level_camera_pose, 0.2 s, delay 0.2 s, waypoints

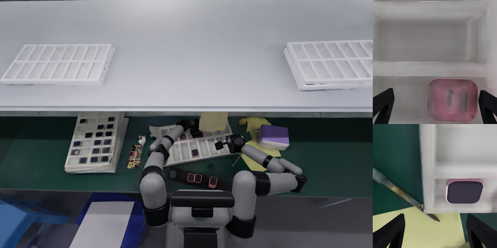R 265 1135 515, 15 99 3, -18 0 98, 58. L 65 1187 668, 49 87 9, 16 1 -99, 81. Camera 1220, -2 85 52, 100 3 0
R566784379515599503482500598058 L516797417549587509516501401081

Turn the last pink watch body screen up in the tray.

R566784379515599502482500598060 L516798416549587507516499401054
